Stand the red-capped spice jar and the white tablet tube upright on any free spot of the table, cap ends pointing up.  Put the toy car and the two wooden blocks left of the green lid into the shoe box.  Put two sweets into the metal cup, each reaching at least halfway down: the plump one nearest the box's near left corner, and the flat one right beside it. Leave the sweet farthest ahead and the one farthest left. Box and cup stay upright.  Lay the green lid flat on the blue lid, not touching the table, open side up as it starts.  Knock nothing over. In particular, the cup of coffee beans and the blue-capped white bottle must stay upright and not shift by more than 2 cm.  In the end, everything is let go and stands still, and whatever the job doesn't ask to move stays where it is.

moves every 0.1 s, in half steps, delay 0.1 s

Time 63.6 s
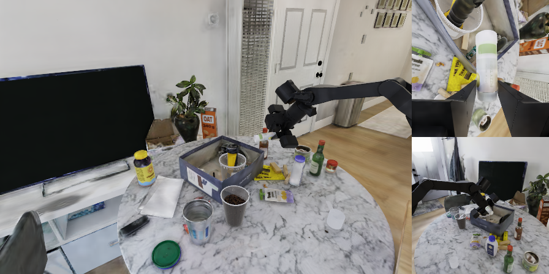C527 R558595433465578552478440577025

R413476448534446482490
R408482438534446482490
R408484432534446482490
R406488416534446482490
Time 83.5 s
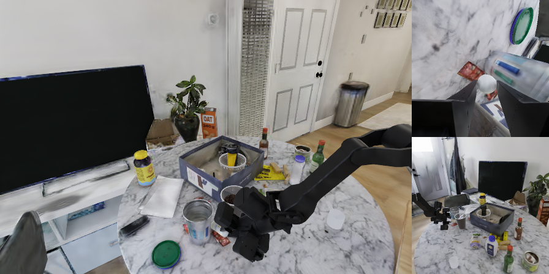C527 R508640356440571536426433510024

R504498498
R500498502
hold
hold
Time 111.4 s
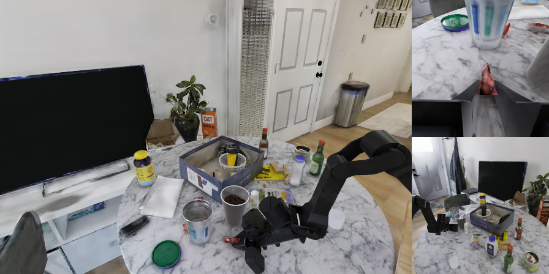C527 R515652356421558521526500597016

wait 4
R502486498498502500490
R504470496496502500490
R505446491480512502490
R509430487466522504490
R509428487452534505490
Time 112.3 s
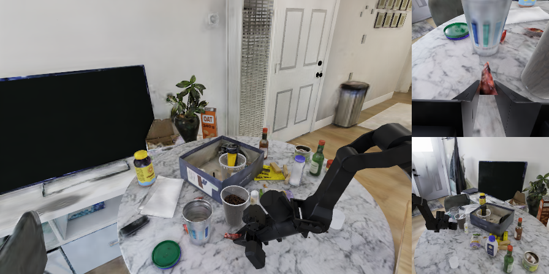C527 R516645355422559520531509595016

R508434485444538504490
R505440489442542505490
R501442492442542505490
R496442498444544504490
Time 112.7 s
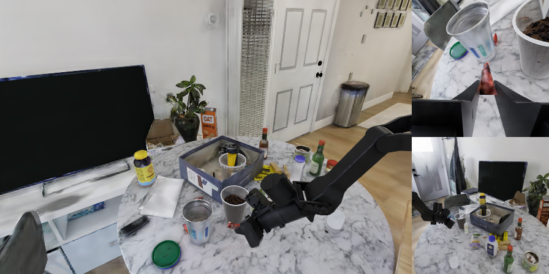C527 R517632352426564518554542573016

R492440501444544504490
R484440504446544504490
R481442508448544504490
R475446513448546506490
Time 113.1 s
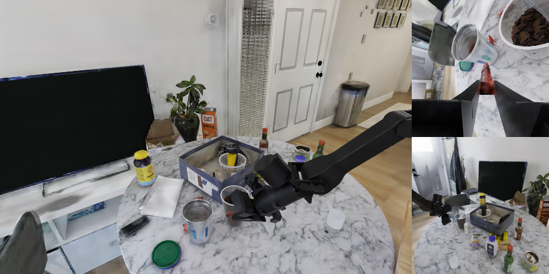C527 R514620353429569515569564533016

R470450516448546506490
R458458517448548506490
R452466520448548506490
R446482518448548506490
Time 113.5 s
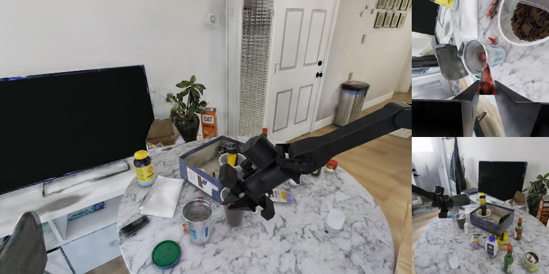C527 R507610356431571514570570485016

R442492519448550506490
R440506519450550506490
R442512519450550506490
R449520516452548503490
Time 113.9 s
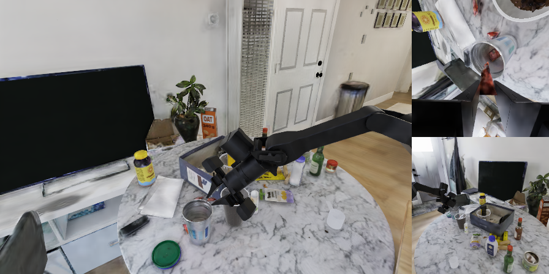C527 R495610359433573512554559440016

R457524513454550499490
R467524512453550497490
R477524511453552495490
R489526509455554493490
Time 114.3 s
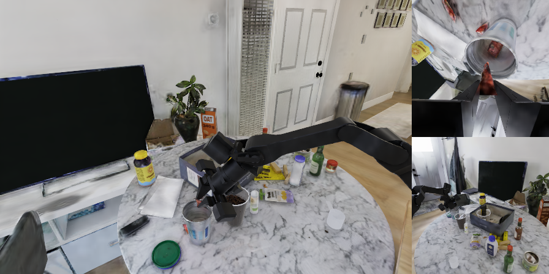C527 R487615362438578510527534410016

R497528506457554491490
R499538506463546490490
R499546506471538489490
R493550505483524492490
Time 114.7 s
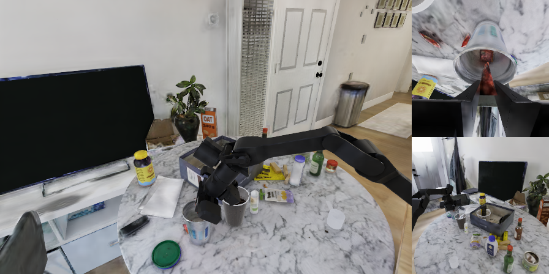C527 R486621363447584508495507400016

R488552503489514495490
R490542503496506498490
R492530501
R496512500
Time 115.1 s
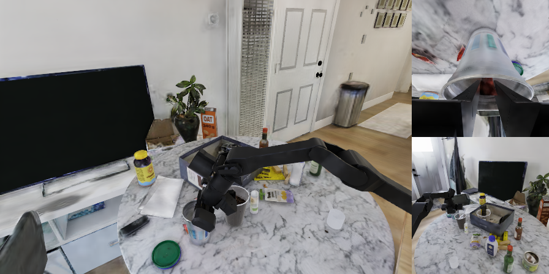C527 R485631364450586508486501401016

R498506500
hold
hold
hold
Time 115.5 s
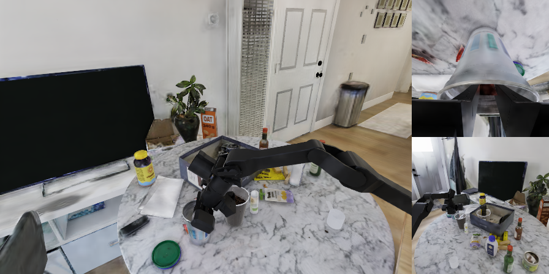C527 R484631364450586507486501401016

hold
hold
R500498500500500500514
R500500498500500500510
R500500500498500500509
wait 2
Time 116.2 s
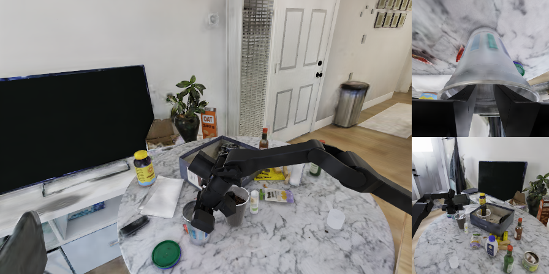C527 R484631364450586507486500401024

hold
hold
hold
hold
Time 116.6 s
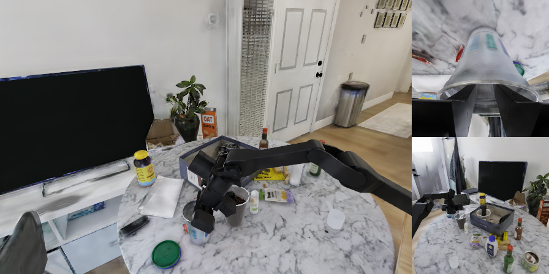C527 R484631364450586507486500401024

hold
R504484498
R508470499
R514436496502500504500
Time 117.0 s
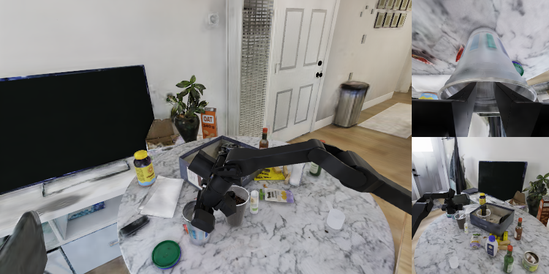C527 R485629364450587507486500401024

R518414496501500506500
R514396496502500516540
R508388499504500522540
R506412497504500520530
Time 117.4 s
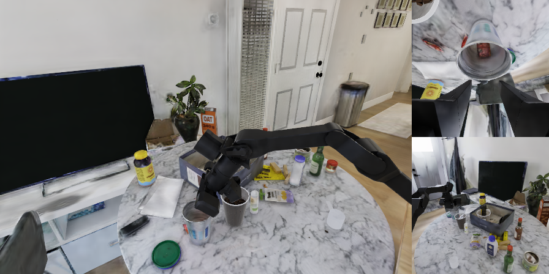C527 R487612363444583508486500401050

R504438498502500514509
R502474498501500506500
R502494498
hold
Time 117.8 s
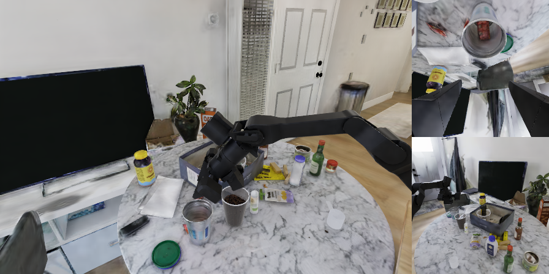C527 R488601363437577509486500401068

hold
hold
hold
hold
